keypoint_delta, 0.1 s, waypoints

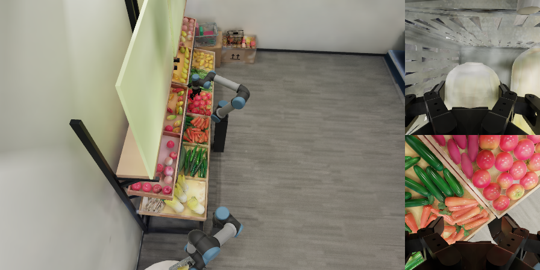R -54 2064 1904, 0 100 1, 70 -1 72, 85. L -67 2563 325, -5 97 25, 49 24 -83, 68. Camera 2679, 1 83 57, 100 -1 0

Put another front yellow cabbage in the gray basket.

R500500500 L499499501509504483493499510
